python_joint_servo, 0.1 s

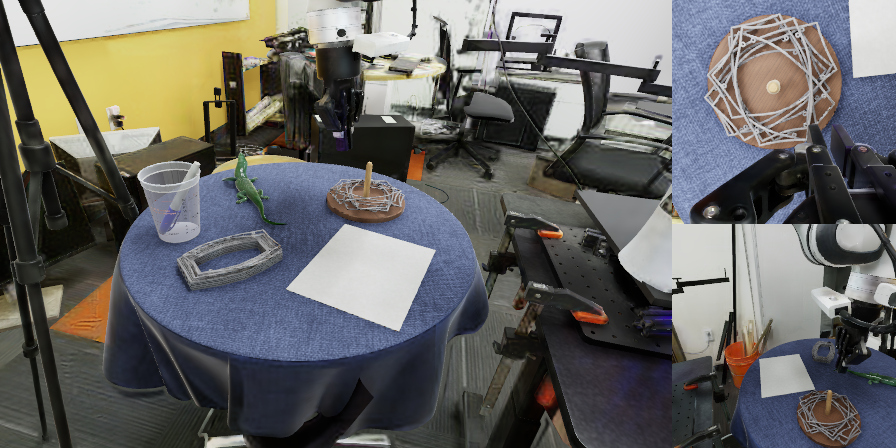R joints -3 22 -12 -118 6 128 -1, 527 -135 132, -17 7 -98, 34 94 1, 14. Camera 413 556 378, 15 -84 -52, -98 -21 6
arm.servo_j([-0.054, 0.380, -0.214, -2.055, 0.113, 2.242, -0.016])
arm.gripper.move(0.014)

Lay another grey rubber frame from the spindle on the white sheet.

arm.servo_j([-0.055, 0.404, -0.210, -2.078, 0.124, 2.290, -0.024])
